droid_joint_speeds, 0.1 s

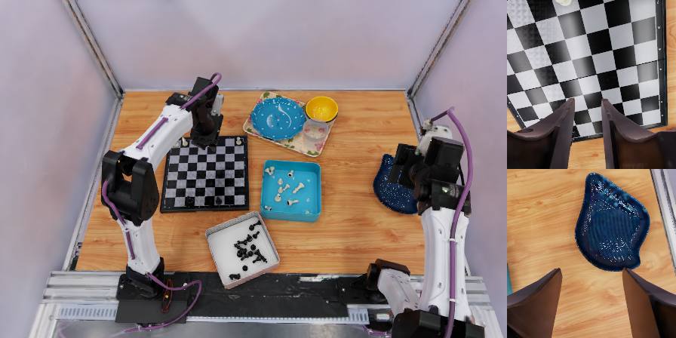R joints -15 52 56 -44 0 0, 254 -369 221, 73 -18 -65, -24 -97 0, 60. L joints -19 110 97 -55 -3 -7, 399 169 133, 37 -8 -93, -20 -98 0, 26. Camera -169 11 958, 51 2 -86, 2 -100 -2

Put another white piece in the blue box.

[0.00, 0.00, 0.00, 0.00, 0.00, 0.00, 0.31, 0.49, 0.37, 0.46, -0.08, 0.02, 0.03, 0.70]
